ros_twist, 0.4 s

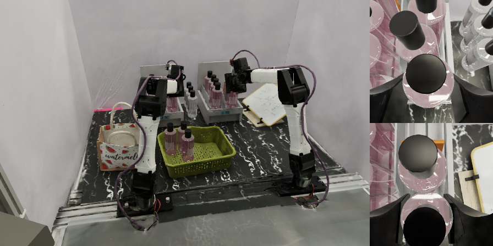R 554 -191 171, 84 -1 -55, -1 -100 0, 50. L 552 136 183, 91 2 -42, 2 -100 -1, 51. Camera -653 264 776, 83 -14 -54, -16 -99 0

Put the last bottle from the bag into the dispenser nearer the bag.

right_twist: {linear: {x: 0.000, y: 0.000, z: 0.000}, angular: {x: 0.00, y: 0.00, z: 0.00}}
right_gripper: {position: 0.009}
left_twist: {linear: {x: -0.023, y: -0.009, z: -0.039}, angular: {x: -0.01, y: 0.01, z: -0.03}}
left_gripper: {position: 0.010}
